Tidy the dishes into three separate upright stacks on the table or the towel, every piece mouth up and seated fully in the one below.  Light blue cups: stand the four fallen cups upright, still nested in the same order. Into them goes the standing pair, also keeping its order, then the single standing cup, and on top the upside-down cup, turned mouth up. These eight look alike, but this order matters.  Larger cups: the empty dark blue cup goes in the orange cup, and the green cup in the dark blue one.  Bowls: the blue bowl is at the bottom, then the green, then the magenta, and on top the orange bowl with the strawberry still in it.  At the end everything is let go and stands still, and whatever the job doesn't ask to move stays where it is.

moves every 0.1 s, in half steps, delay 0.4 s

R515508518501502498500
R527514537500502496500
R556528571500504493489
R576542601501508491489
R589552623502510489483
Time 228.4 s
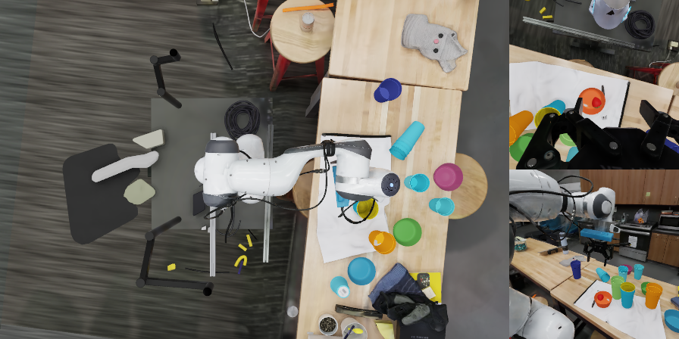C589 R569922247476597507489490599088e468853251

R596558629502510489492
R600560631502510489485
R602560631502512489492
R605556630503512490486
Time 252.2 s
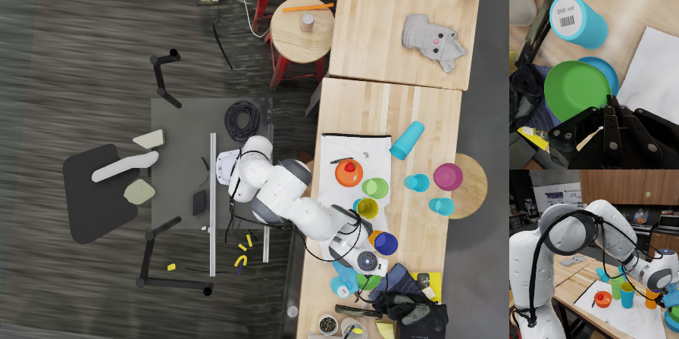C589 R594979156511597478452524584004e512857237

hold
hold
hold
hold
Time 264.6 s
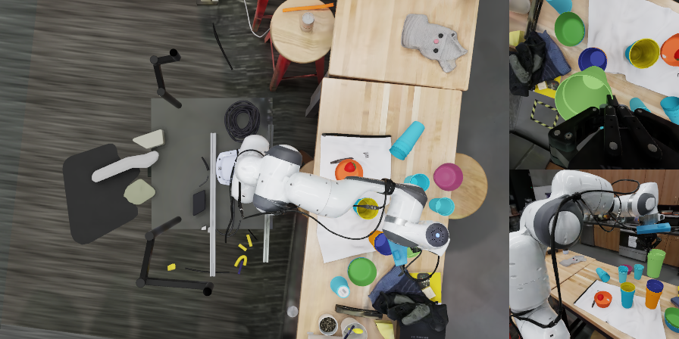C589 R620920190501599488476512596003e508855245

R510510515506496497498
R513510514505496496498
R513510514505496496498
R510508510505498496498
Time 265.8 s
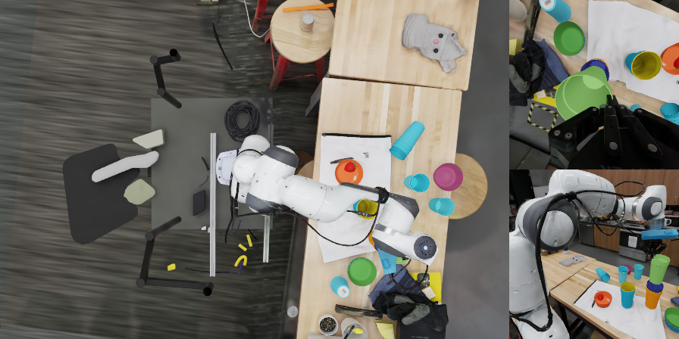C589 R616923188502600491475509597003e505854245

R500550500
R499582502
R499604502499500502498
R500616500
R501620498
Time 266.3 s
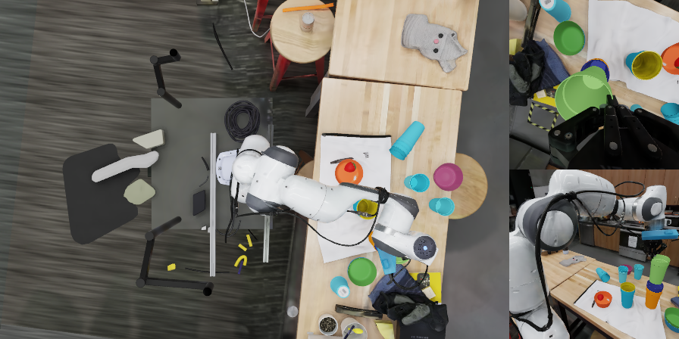C589 R616925188503600491475509596003e505854245

R501610498
R502598497
R502576497
R504562498
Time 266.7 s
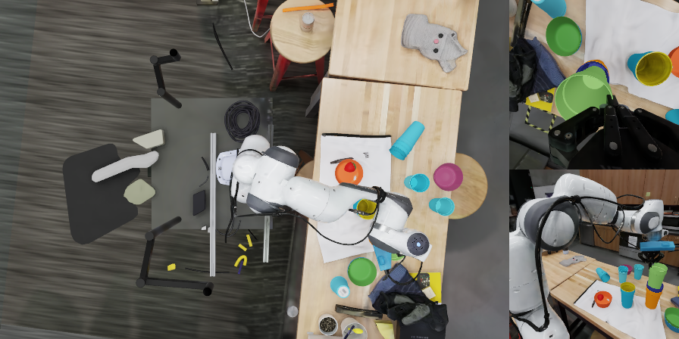C589 R616941189503600491474509596003e507854245

R504546498
R505536499
R505524499
R505514499
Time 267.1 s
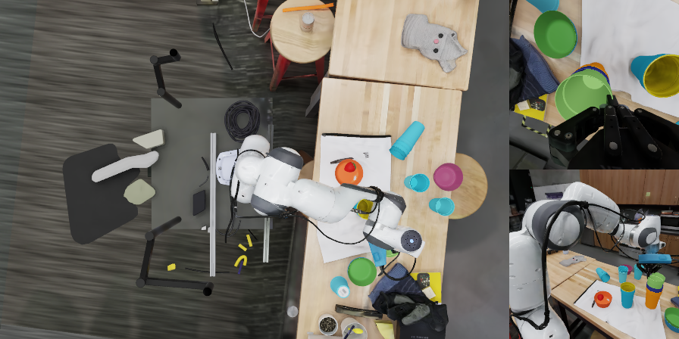C589 R615954189502600491474509596003e509855244

R506508497
R506504497
R506504497
R506504497
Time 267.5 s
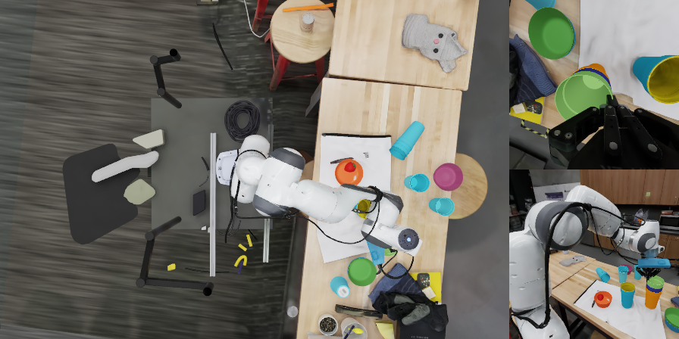C589 R615958189503600491474509596003e511855244

R506504497
R505502499
R505500499
R504500498
hold
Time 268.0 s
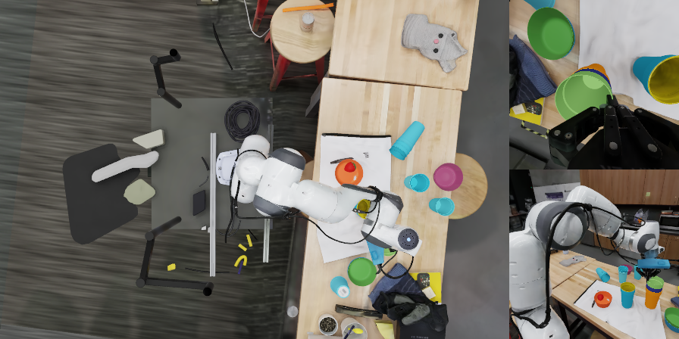C589 R615959189502600491475509596003e511856243

hold
hold
hold
hold
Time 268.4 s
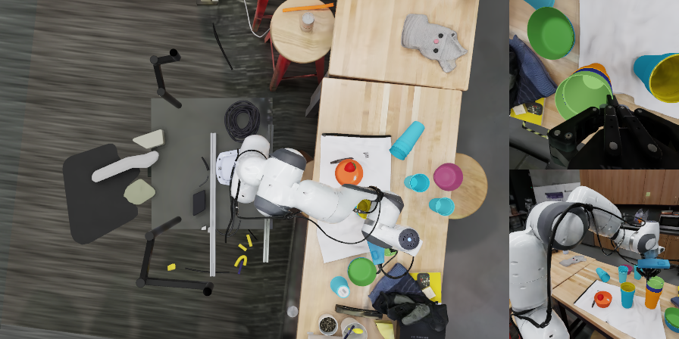C589 R616959188503600491475510596003e511856243

hold
R497498501499500502519
R497498501499500502519
R497498501499500502517
R497498501499500502508
R496476502
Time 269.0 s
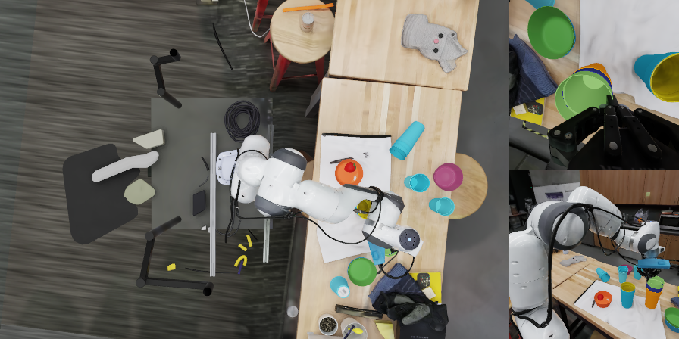C589 R616959188503600491475510596004e512856243

R497456505
R499446513
R499444522
R507460555500496500500
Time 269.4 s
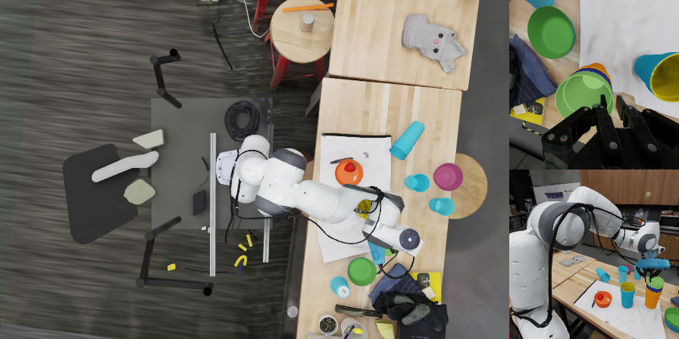C589 R616959188502600491475509596022e512856243

R517476583500492500500
R530498616503482499513
R537514639504474500513
R540526650505468499520
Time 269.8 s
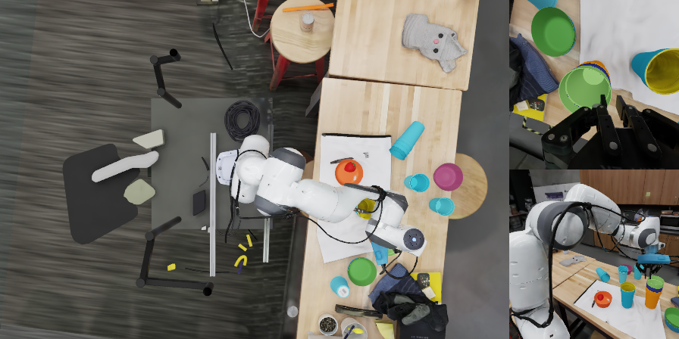C589 R618952191502600491475509596022e511856244

R541536653508466498511
R545544650511466497519
R551550647512464495512
R556552643511462493519
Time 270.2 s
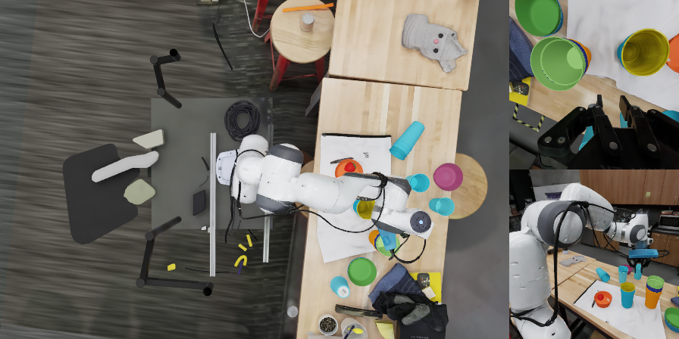C589 R625952210503600492464508593035e512856247

R559552642511462493512
R563550643511462493519
R565550644511462493512
R568552643513460494519
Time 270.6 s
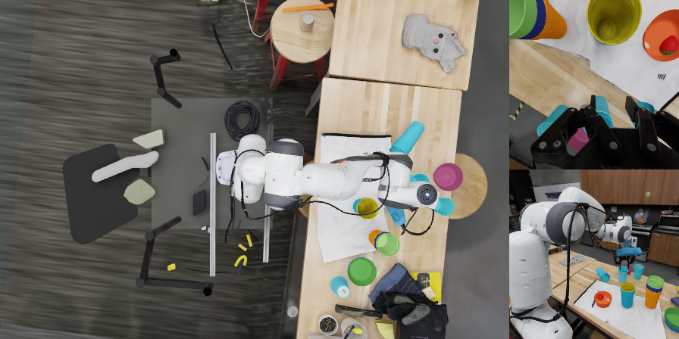C589 R631959234503600497449504586054e516857250

R570554642513460494513
R570556635512466495515
R568558627510470494509
R559556598508480493506
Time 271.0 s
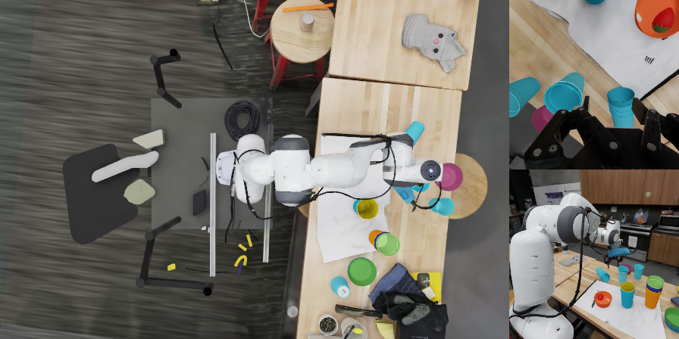C589 R638966257504600502434502575073e523860253

R549552572507486495500
R534534538506492494500
R526516515505496496500
R519502504503496495500
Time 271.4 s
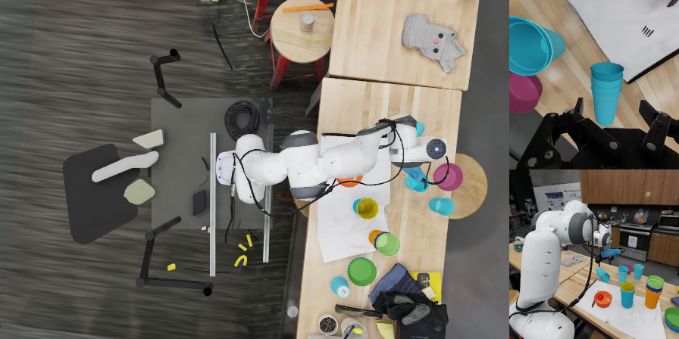C589 R646975277504600506424499565088e532865257

R513496501503496495500
R509496501503496495500
R507498500503496495500
R504498500
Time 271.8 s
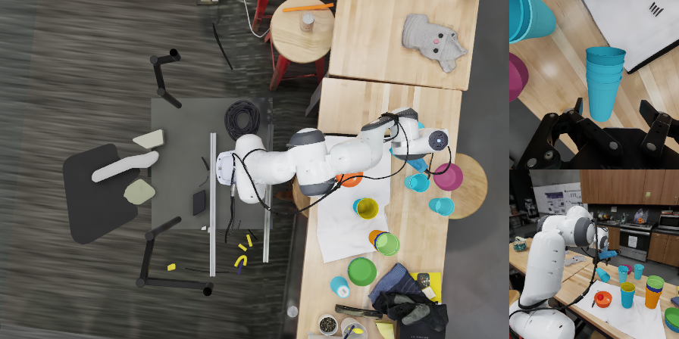C589 R649979282504600507422499563088e537869258

hold
hold
R497502498
R496502500
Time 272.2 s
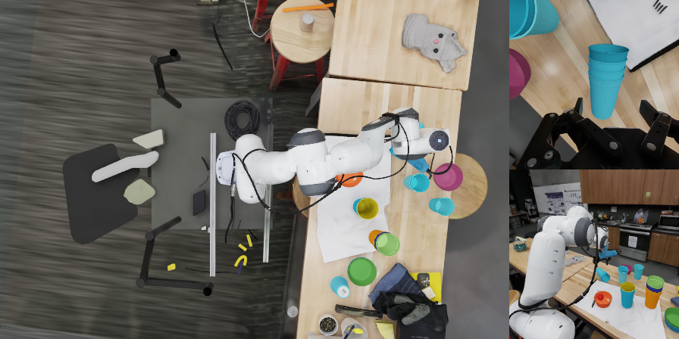C589 R650979282506600507422500562088e537869258

R496502500
R495500501
R496500500
R497498501
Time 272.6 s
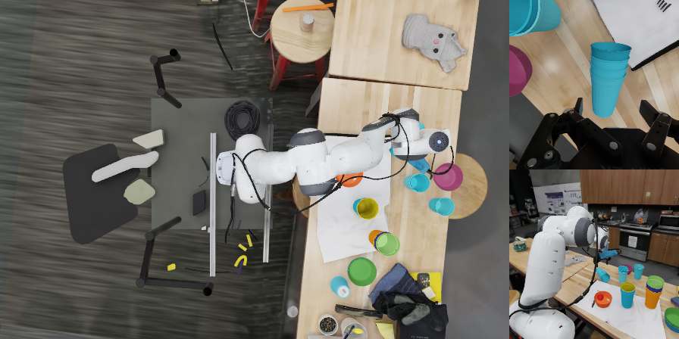C589 R651979282506599508421500562088e537869258

R497496501
R497496501
R498496499
R498496499
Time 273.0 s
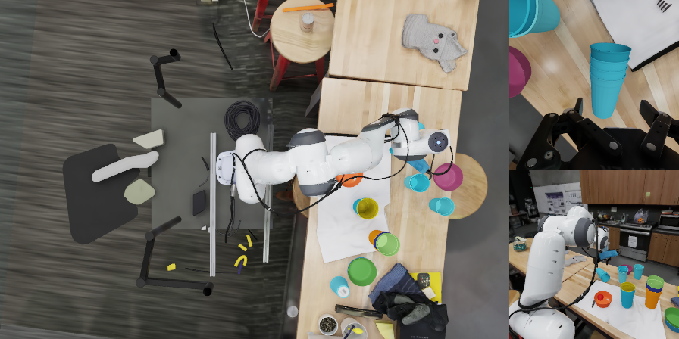C589 R650979282506599508421500562088e537869258

R498496499
hold
hold
hold
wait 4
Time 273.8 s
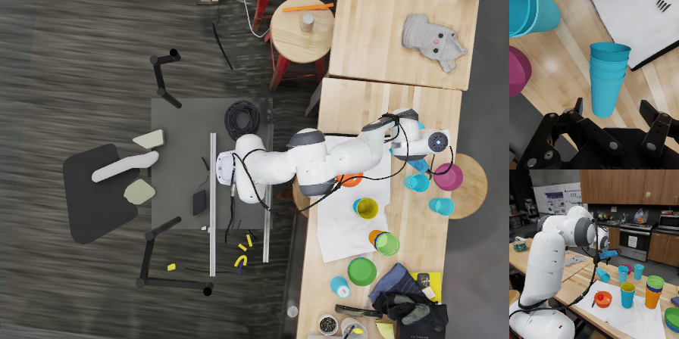C589 R650979282506599508421500562088e537869258

R501526498499502502500
R503552499498504503500
R504582500
R511604502
R515608502
R517600503
R518580501
R518562501
R518540501
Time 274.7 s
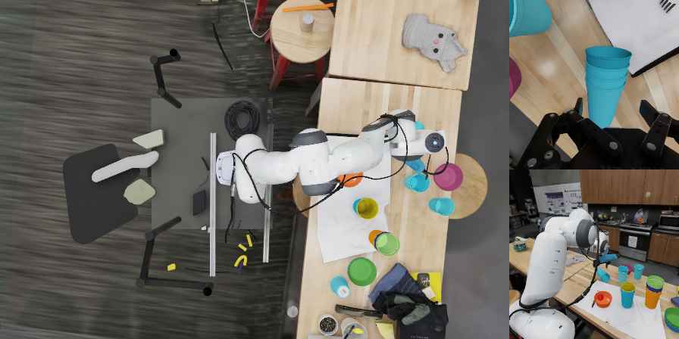C589 R649990282505600509422498562088e540872258

R518522501
R518512501
R518508501
R516508500
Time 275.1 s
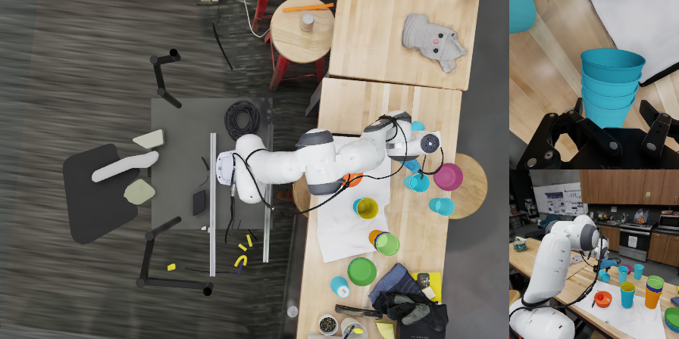C589 R649999282504599509422498562088e544876258

R516510500
R516510500
R514510499
R511508497
R506504497
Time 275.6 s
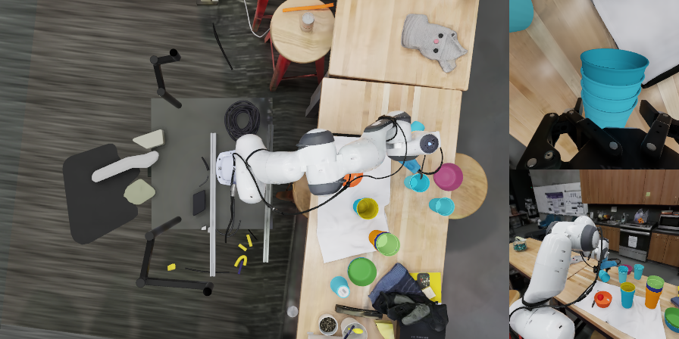C589 R649999282505599509422498563088e545876259

R502502497
hold
hold
hold
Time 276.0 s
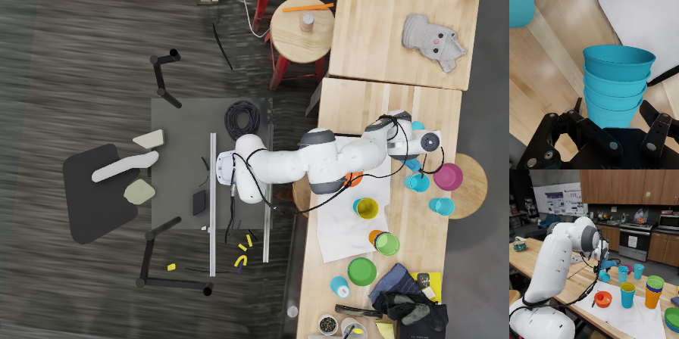C589 R651999282505600508422499563088e546878259

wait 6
R497496501500500500460
R497496501500500500460
R497496501500500500460
R497496501500500500460
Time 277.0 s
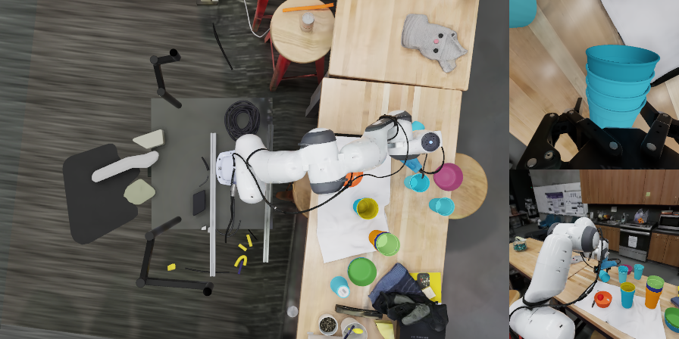C589 R651999282505600507422499563088e547878259

R497496501500500500460
R497496501500500500460
R498474499500500500460
R497454498
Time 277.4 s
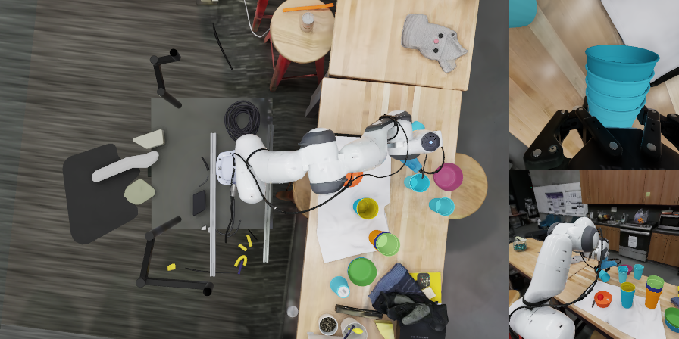C589 R651999282505600507422499563070e547878259

R490440501492498502490
R480434502484494507490
R465440508468488512490
R461448512456482516490
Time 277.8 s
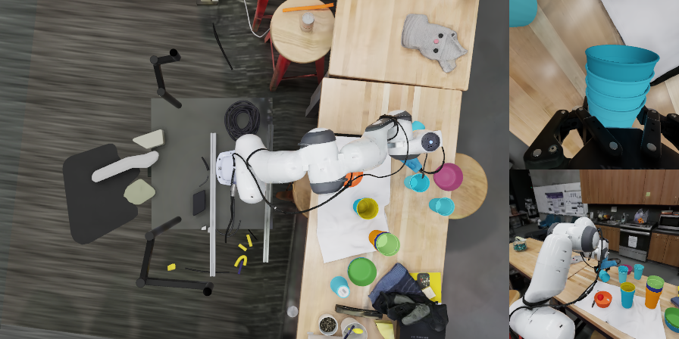C589 R652999282506600507422500563070e546877260

R456458516445478519490
R455464518440474521490
R455470518437474521490
R456474516434474522490
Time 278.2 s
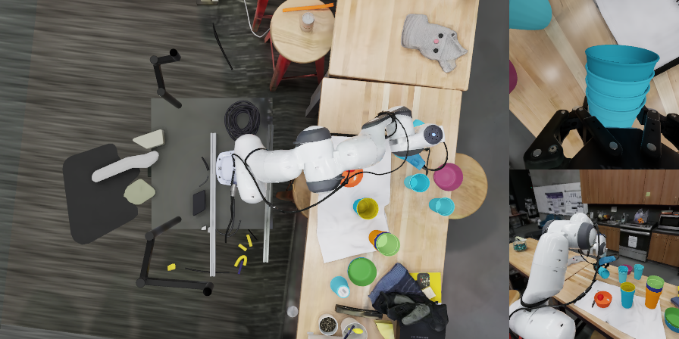C589 R648991283503600495419505558070e542874263

R459480515434474522490
R463486516432474521490
R465490517432474521490
R465490517432474521490
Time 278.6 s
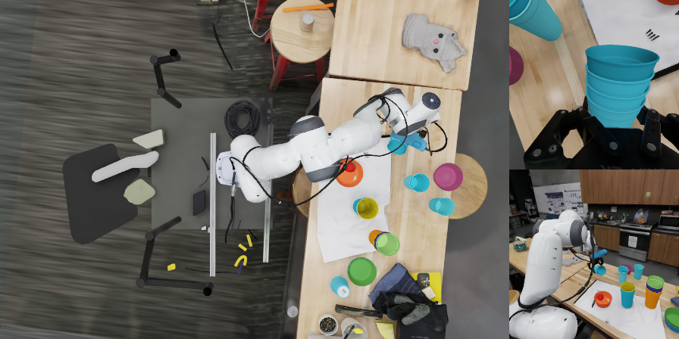C589 R639985286496593463410513542070e540874272

R466490519432474521490
R465488521432474521490
R464488523432474521490
R461488524433474524490
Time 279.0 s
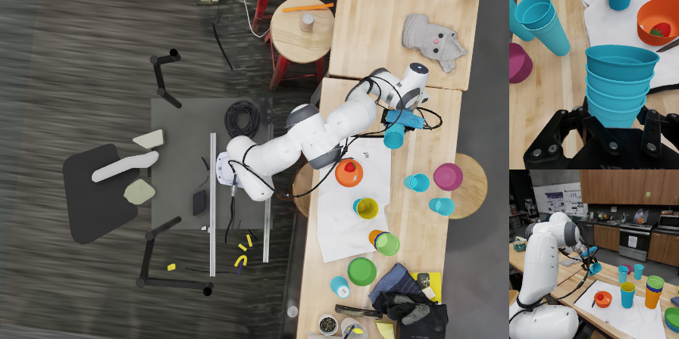C589 R631982289496574433404516523070e539877282

R461488524438476524490
R463488525440478523490
R464488523454484520490
R465488521465488517490
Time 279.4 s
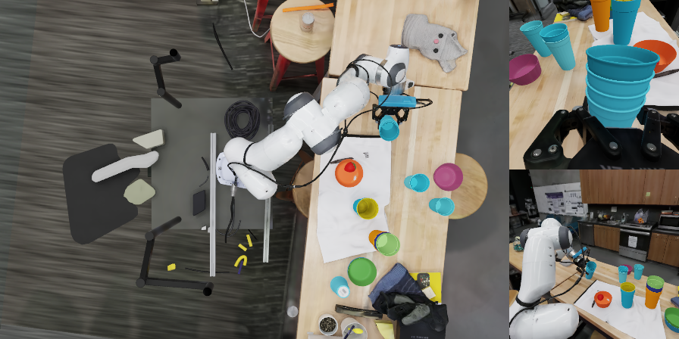C589 R624979292503548412401513504070e539884293

R477492512479494513490
R489492503487498511490
R496496495492502509490
R498498492494502510490
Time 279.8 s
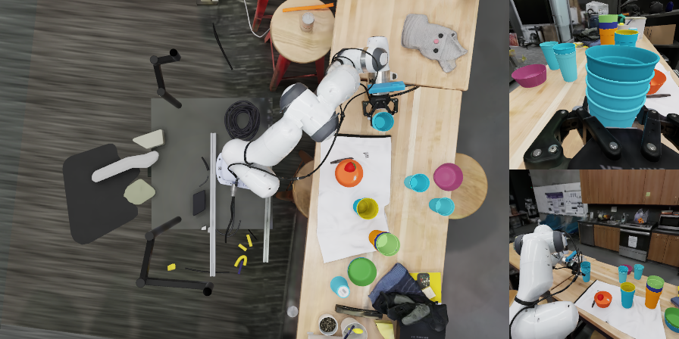C589 R617978297511525404401505490070e537889301

R497500494495502509490
R498500496497502510490
R497502498496502507490
R498504499497502505490
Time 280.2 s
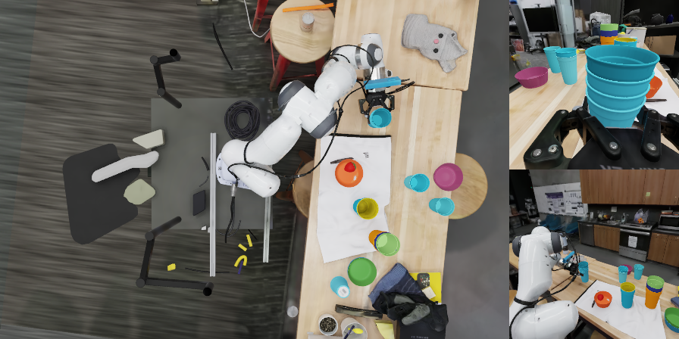C589 R616977297512521403401504489070e536890303

R499504502
R501504503
R502502504
R502500504
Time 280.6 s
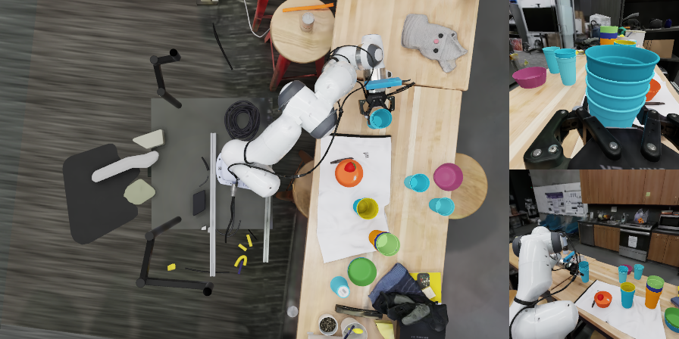C589 R615976297511520403401501489070e536890303

hold
hold
hold
hold
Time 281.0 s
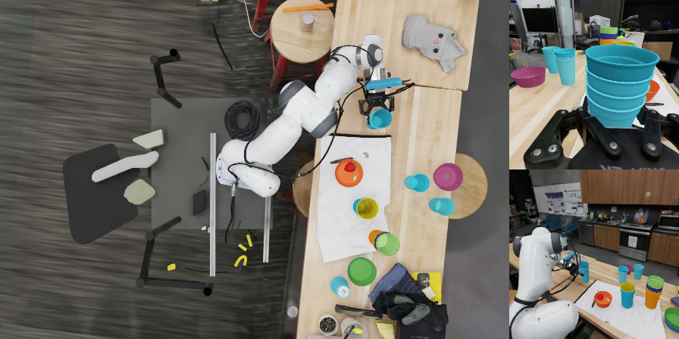C589 R615977297510519402401500489070e536891303

R497502498
R497516498
R497530498503500502490
R498540499
R497544501
R500544504
R501540505505500499490
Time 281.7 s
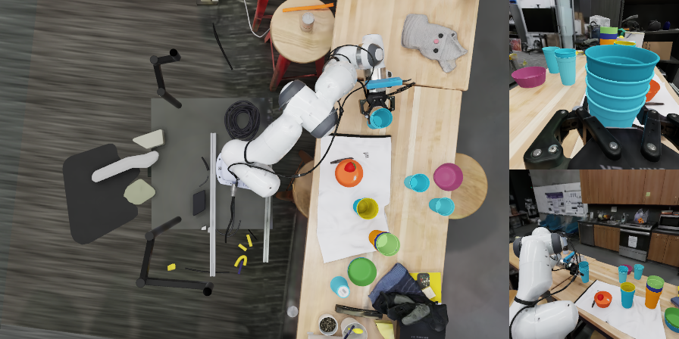C589 R616977297510519402401500490070e537892303

R501532505506502497490
R501524505508502498490
R501518505509502496490
R500514504509500496490
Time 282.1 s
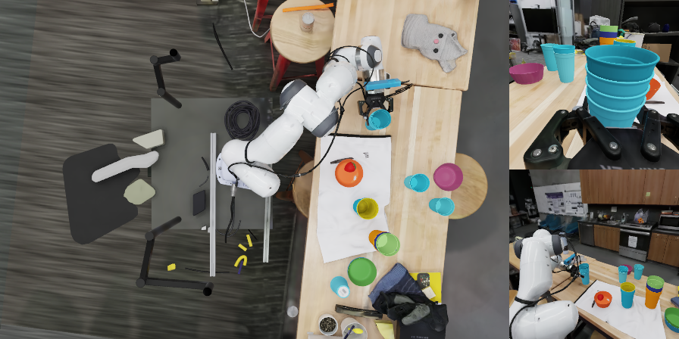C589 R615981296510517402401498489070e538894304

R500514504509500496490
R499514506506500497490
R498512503506500497490
R497506501
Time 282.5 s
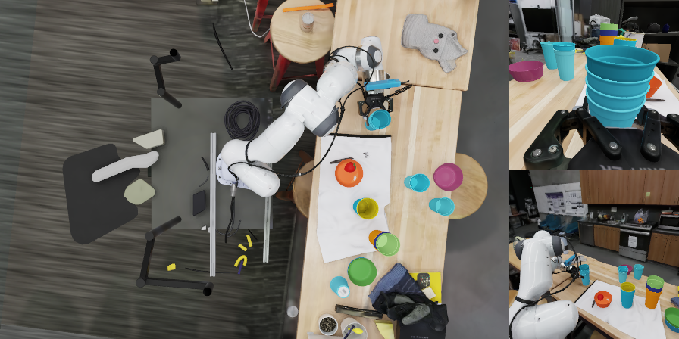C589 R615983296510517402401498490070e538895305

hold
hold
hold
R498500499502500501519
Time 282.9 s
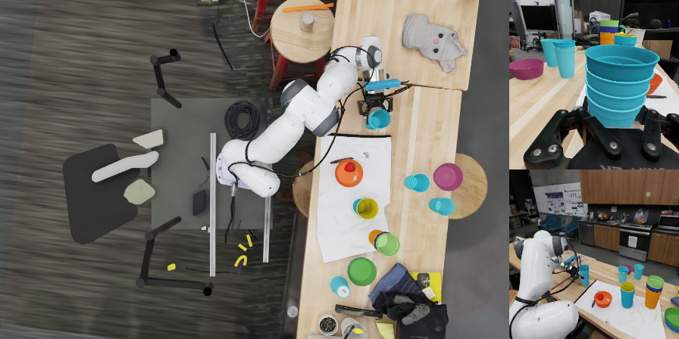C589 R616984297510520403401499490070e538895305

R498500499502500501519
R498500499500500500519
R498498499500500500513
R493492524
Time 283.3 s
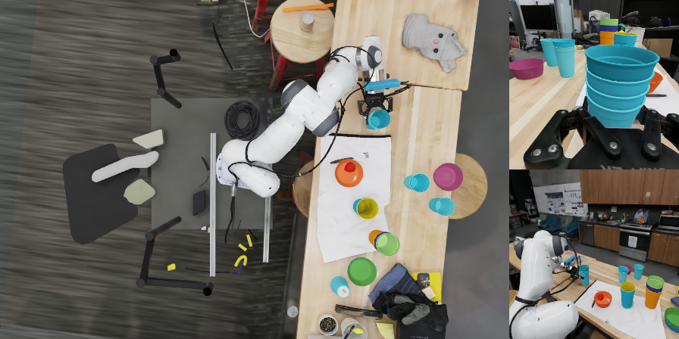C589 R615984297510520403400499490070e539895304

R491488548
R491478571
R491466585
R492436578502508497500
